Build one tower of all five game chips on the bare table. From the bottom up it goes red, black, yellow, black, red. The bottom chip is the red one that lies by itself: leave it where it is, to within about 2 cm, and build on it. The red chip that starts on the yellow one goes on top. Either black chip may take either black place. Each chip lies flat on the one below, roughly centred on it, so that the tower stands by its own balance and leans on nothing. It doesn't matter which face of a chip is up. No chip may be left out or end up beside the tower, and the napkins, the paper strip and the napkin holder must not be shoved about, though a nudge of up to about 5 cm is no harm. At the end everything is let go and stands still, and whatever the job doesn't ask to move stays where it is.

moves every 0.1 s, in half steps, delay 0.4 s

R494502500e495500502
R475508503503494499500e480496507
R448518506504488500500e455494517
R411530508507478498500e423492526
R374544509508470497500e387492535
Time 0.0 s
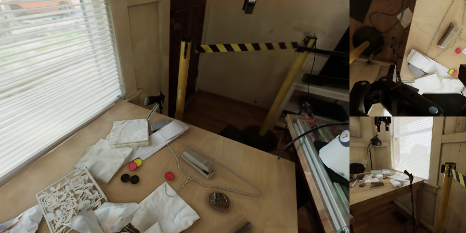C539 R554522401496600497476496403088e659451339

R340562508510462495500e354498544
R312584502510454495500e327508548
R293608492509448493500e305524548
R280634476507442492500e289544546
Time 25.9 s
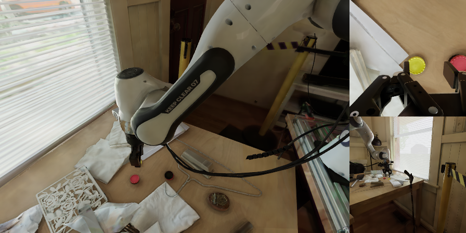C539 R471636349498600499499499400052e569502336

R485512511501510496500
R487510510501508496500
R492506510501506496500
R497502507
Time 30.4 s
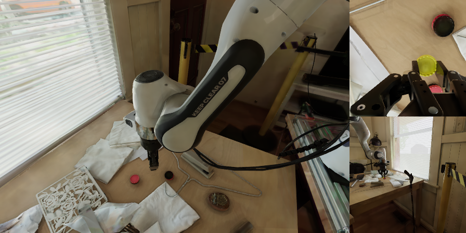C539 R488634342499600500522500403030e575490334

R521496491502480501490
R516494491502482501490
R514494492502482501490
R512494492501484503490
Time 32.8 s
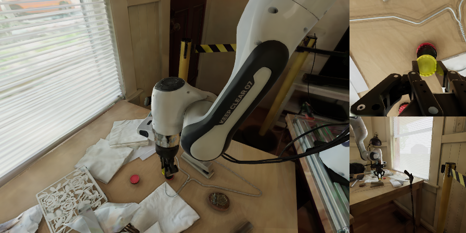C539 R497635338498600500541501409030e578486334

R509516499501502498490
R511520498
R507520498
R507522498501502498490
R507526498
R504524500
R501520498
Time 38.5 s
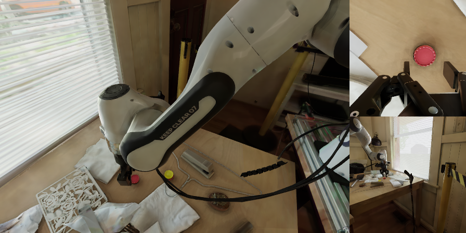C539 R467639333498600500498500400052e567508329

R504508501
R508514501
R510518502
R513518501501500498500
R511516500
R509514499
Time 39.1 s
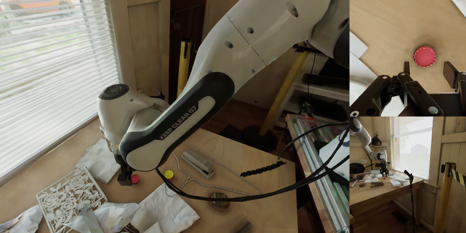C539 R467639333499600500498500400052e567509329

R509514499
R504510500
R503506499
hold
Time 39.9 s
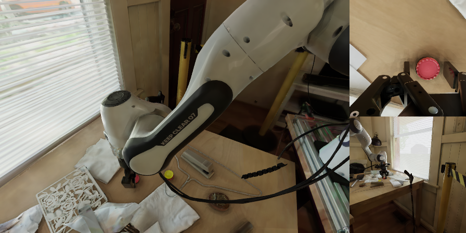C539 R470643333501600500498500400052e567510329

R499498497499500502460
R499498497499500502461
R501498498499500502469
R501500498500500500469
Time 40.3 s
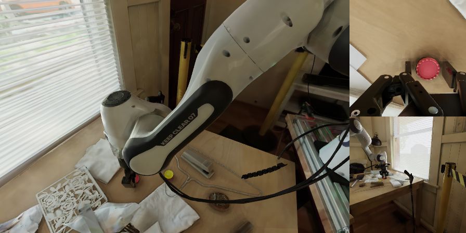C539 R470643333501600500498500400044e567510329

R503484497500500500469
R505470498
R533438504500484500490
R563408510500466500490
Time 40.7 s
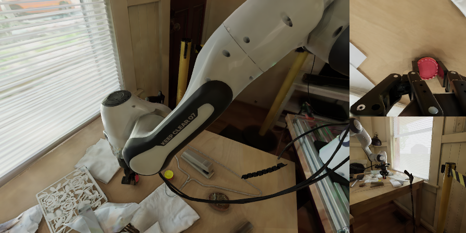C539 R469643333501600500498500400031e567510329

R593414515500456500490
R613428518500454500490
R619450519502456501490
R602468514503464499490
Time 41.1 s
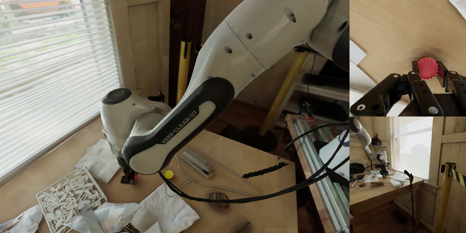C539 R470639333499600500502500400031e569505329

R587484513501468498490
R570494512500472500490
R559500514500474500490
R548502514500476500490
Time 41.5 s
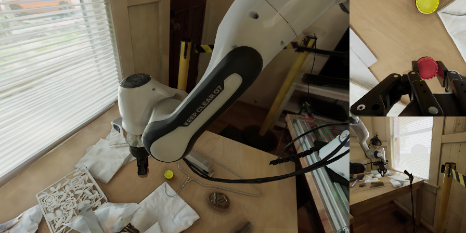C539 R480632335498600500518501402031e573494330

R541498512500478500490
R531494510500480500490
R527492508500482500490
R524492509500482500490
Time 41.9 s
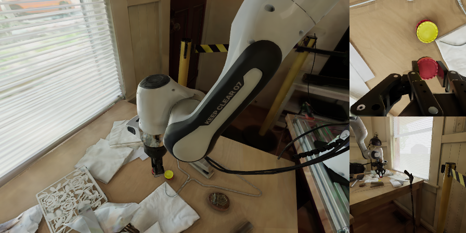C539 R490633336498600501528501404031e576488331

R524494509500482500490
R522494511500484500490
R516492508500486500490
R510488508500488500490
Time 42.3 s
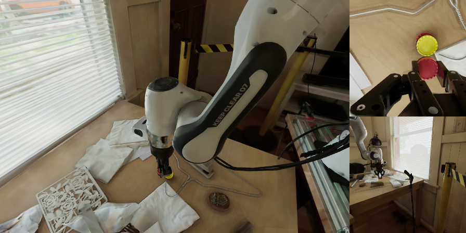C539 R494635336498600500533501406031e577487331

R506486507499490502490
R504486506499490502490
R504486506500490500490
R504488506500492500490
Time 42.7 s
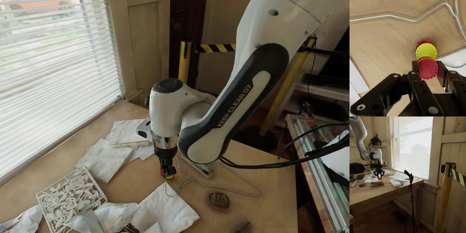C539 R497636337498600501536501407031e577486332

R502492505
R504496501
hold
hold
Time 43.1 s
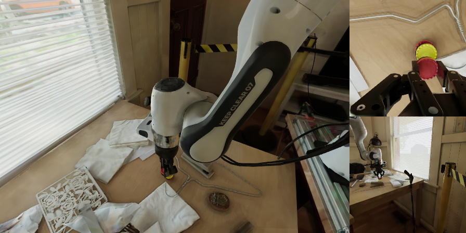C539 R497635337498600500539501408031e578485333

hold
hold
hold
hold
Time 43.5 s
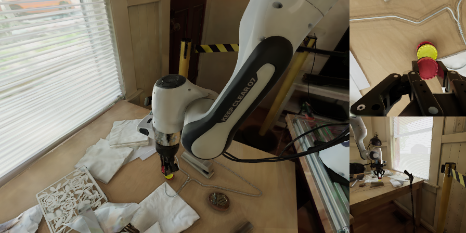C539 R497634338498600500541501409031e579484334

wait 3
R502508501
R506514500501502498490
R510518502
R513522501500502496490
R510520502
R508520501
R506522500
R504518500
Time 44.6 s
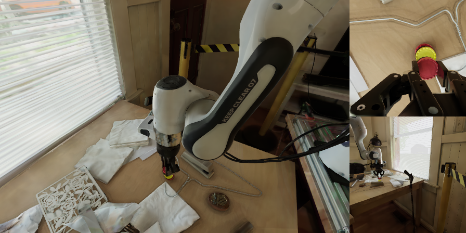C539 R499635338499600500541501409031e578484334

R503514499
R500510500
R498508499
R496508499
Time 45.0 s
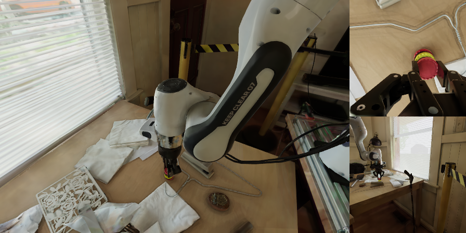C539 R500637338500600500541500409031e578485334

R496508499
R496508499
R496506499
R496504499
R496502499
R496500499
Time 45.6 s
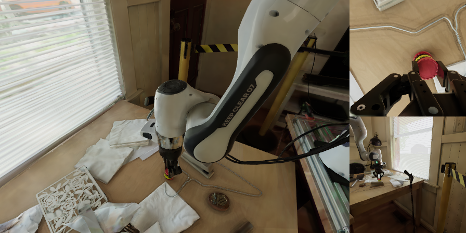C539 R501637338500600500541500409031e578486334

R496500499
R496500499
hold
hold
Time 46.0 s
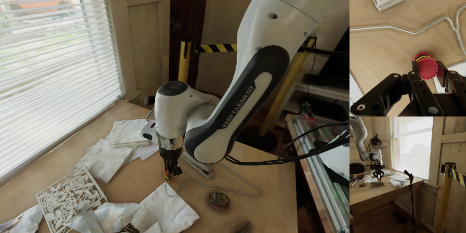C539 R501638338500600500541500409031e577486334

hold
R498502499501500498533
R500502500501500498533
R500482500501500498532
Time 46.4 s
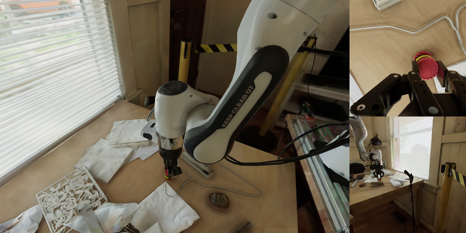C539 R500638338500600500540500408031e577486334

R502460501501500498524
R517414500501500498540
R534372500501500496531
R558340501502500494522
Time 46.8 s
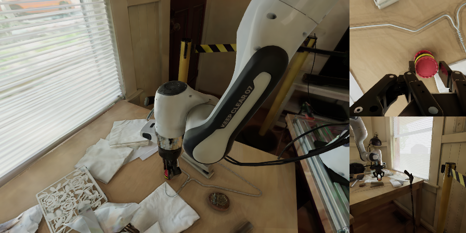C539 R500638338499600500540500408044e577486334

R563370503502500494513
R578368503502498494500
R571412504505498493500
R560444506505498493500
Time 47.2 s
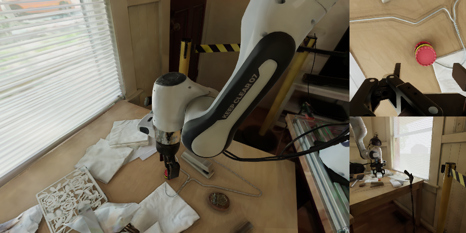C539 R498630337498600499540500408079e581482334

R547470506505500493500
R538486506505500493500
R532490506507500494500
R529490507506498496500
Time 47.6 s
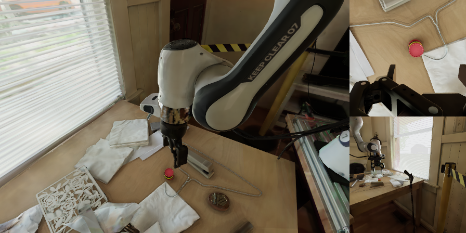C539 R503612337498600498540499408088e591470335

R523488502
R517488500
R510490502
R504494501
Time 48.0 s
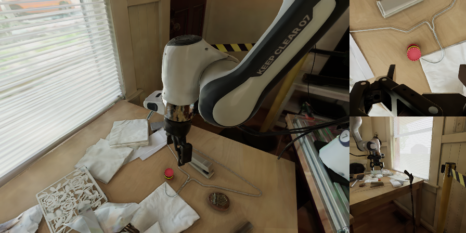C539 R505612337499600499540499408088e593468335

hold
R497502501
R496504500
R496504500
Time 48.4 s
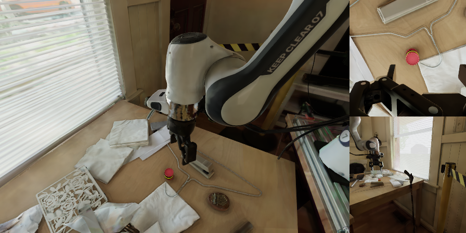C539 R508610338500600500541500409088e595467334

R496504500
R496504500
R496504500
R496504500
R496504500
R496504500
R496504500
R496504500
R496502500
R494502500
R494500500
R496500500
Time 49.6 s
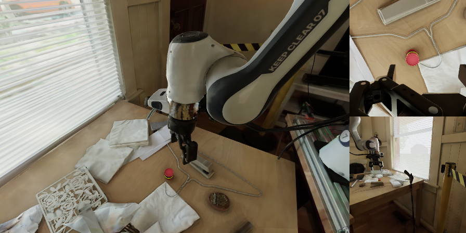C539 R508610338500600501541500409088e596467334

hold
hold
hold
hold
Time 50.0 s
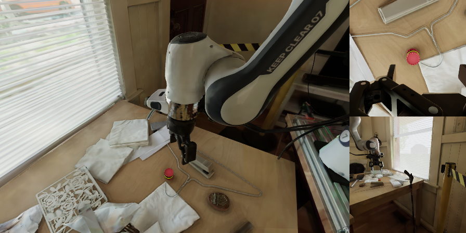C539 R508610338500600501541500409088e595467334

done
